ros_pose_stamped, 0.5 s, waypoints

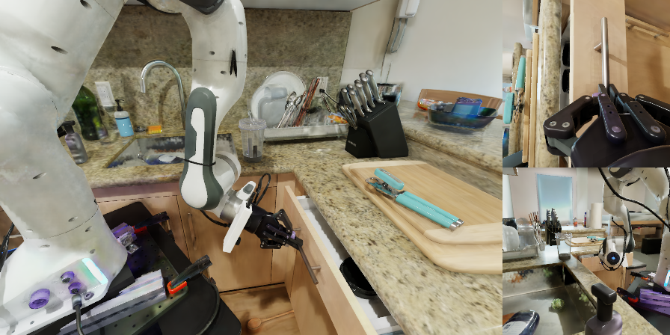R 409 -257 73, 41 -83 -37, -34 24 -91, 11. Camera 42 -457 512, 62 64 -46, 71 -70 0
pose: {position: {x: 0.4090, y: -0.2569, z: 0.0734}, orientation: {x: -0.266, y: 0.783, z: -0.557, w: 0.071}}
gripper: {position: 0.0113}

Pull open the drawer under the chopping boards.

pose: {position: {x: 0.2902, y: -0.1833, z: 0.0746}, orientation: {x: -0.344, y: 0.837, z: -0.425, w: -0.003}}
gripper: {position: 0.0002}
